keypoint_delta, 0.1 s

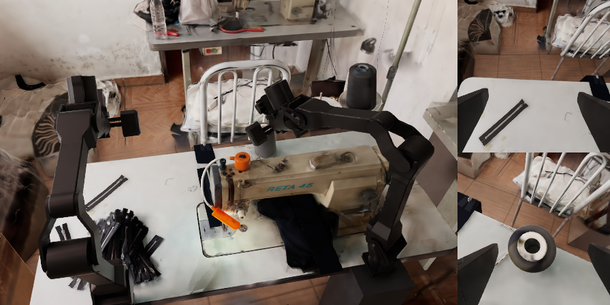R 122 716 862, -23 65 72, 84 -25 49, 84. L -314 615 719, -11 66 75, 99 -2 16, 86. Camera 895, 0 70 71, 100 0 0

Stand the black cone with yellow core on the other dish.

R496531512497501498504498503 L500500500500500500500500500
